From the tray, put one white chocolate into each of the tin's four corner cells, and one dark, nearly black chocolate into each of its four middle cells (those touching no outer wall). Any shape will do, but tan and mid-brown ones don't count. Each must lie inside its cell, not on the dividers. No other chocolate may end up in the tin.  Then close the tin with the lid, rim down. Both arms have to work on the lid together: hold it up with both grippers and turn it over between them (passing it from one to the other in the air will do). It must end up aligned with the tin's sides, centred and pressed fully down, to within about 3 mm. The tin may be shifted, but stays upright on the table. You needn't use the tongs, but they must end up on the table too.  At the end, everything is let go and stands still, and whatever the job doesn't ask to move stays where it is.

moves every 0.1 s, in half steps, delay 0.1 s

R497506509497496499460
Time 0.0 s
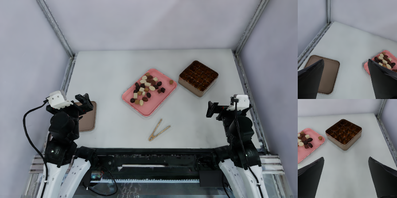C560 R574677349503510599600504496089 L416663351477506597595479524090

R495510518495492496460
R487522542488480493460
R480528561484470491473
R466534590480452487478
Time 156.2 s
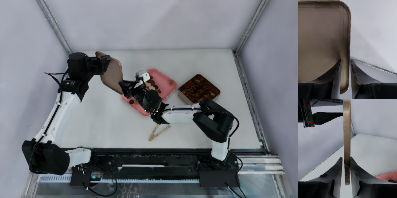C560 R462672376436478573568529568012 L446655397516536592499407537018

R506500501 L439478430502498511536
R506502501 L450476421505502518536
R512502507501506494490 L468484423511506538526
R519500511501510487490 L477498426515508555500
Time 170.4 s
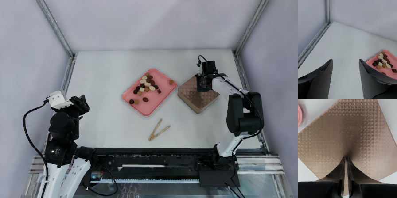C560 R565721393495584553600501508000 L417663351478506597595479523053

R503518491493498497500
R502516489493498497500
R504518488493498497500
R504504488493498497500
R504490488493498497500
R504462481499498498540
R505436471503498498540
R510428438521498498540
R515420414540498500516
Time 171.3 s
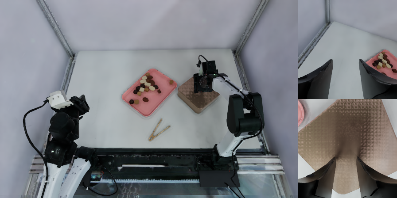C560 R565720391493585552600503509040 L417663351478506597595479523053

R518418385569500502513
R515408392592500504506
R514408409600500506500
R512408425600500506500
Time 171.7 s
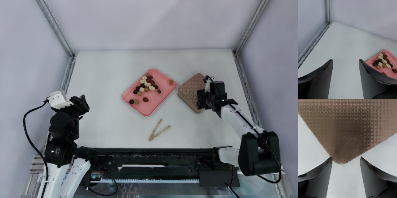C560 R568717367492572568600503509054 L417663351478506597595479523053

R510412446589500504500
R507426450574500504500
R507440464553500501500
R505460468535502498500
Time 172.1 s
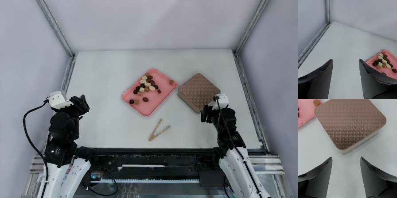C560 R569708356489535593599503511054 L417663351478506597595479523053

R506482479515502497500
R506490487507502496500
R504490495
R503484498505502497500
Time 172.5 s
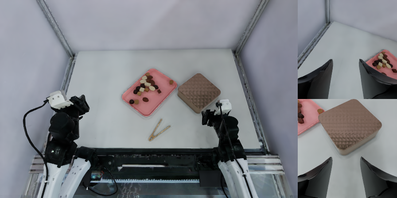C560 R569707353489527596599503510054 L417663351478506597595479523053

R504480499508502497500
R503478501508502497500
R503478501508500497500
R501480502508500497500
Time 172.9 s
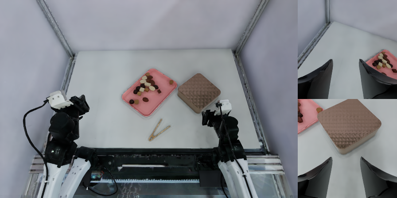C560 R570707352490528596600502510054 L417663351478506597595479523053

R501482502506500498500
R501484502
R500488500
R498488501
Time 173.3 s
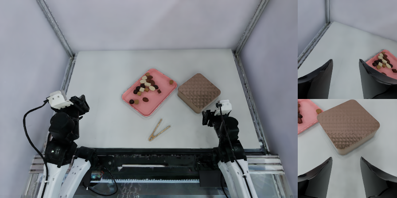C560 R570706352491526596600501509054 L417663351478506597595479523053

R498488501
R498490501
R500490500
R500494500
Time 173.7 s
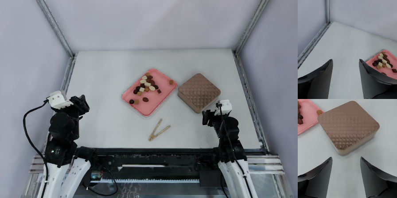C560 R570706353490525596600501510054 L417663351478506597595479523053

hold
hold
hold
hold
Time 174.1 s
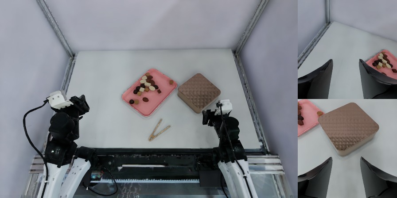C560 R570705353490525596600501510054 L417663351478506597595479523053

hold
hold
hold
hold
